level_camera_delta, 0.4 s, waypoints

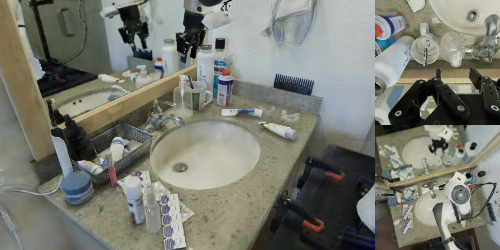R 1 258 917, -16 97 16, -59 3 -81, 56. Camera 503, 0 51 86, 100 1 0

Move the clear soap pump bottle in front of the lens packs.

R488522495490498494499
